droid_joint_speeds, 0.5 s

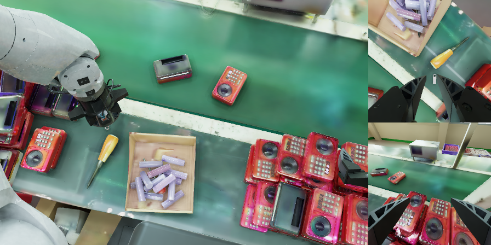R joints -7 21 -30 -132 71 8 -12, 360 -316 207, 78 20 -59, 27 -96 2, 89. L joints 147 58 -93 -102 -18 -17 -23, 334 300 97, -9 -7 -99, -67 74 0, 33. Camera 82 26 885, 35 9 -93, 24 -97 0

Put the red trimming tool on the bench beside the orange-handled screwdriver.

[0.00, 0.00, 0.00, 0.00, 0.00, 0.00, 0.00, 0.01, 0.04, 0.23, -0.38, -0.72, -0.32, 1.02, 0.11, 0.52]
